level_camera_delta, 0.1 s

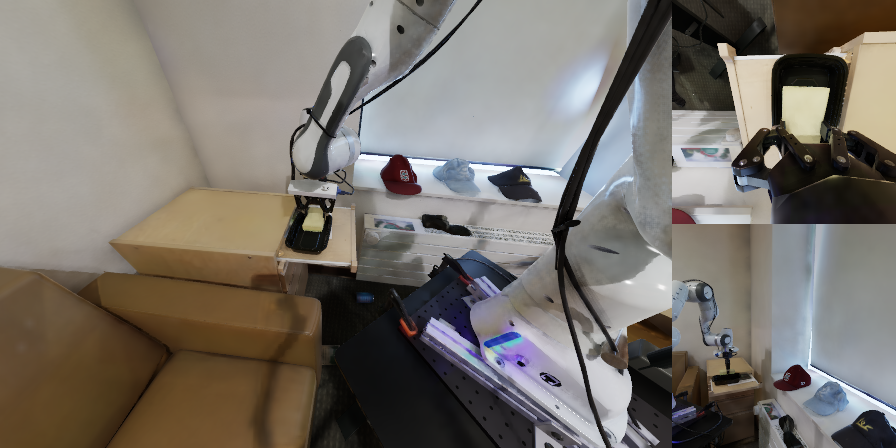R -53 419 551, -1 100 0, -99 -1 11, 57. Camera 480, 3 63 78, 100 -5 0

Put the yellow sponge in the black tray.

R481532503500499499460
